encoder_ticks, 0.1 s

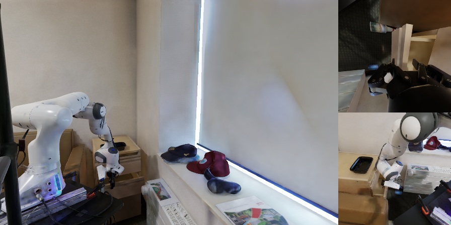R joints 19 77 2 -90 100 171 -46, 530 163 -224, 18 26 -95, 55 77 31, 62. Camera -380 -806 543, 88 45 -13, 45 -89 2
2269,2923,2066,1030,3182,3989,1526,62

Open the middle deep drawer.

2268,2981,2062,1090,3180,3989,1530,62
